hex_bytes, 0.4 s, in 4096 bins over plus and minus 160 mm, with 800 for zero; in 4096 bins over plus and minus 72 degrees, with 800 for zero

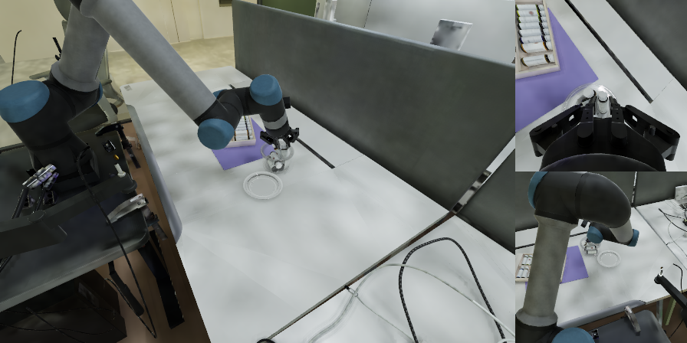R 90 494 706, 25 88 40, 97 -20 -15, 25. Camera 583, 0 66 75, 100 0 0

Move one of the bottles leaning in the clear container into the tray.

7FE800805800802805E2B
